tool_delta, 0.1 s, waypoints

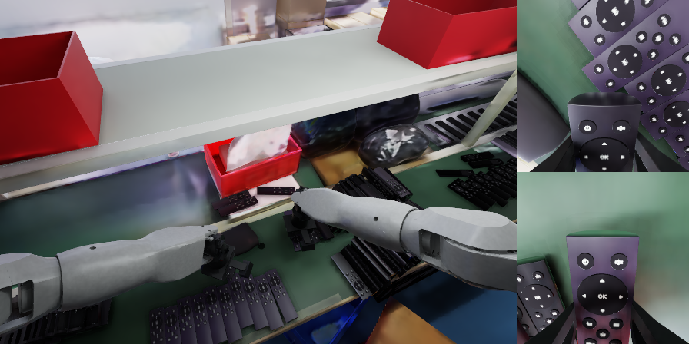R 144 843 476, 0 100 0, -98 0 -17, 41. L -111 823 338, 6 100 8, -32 9 -94, 42. Base. Camera 906, 0 73 69, 100 0 0

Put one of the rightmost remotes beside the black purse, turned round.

R492499512501500490459 L508472493502499512458 B500500500
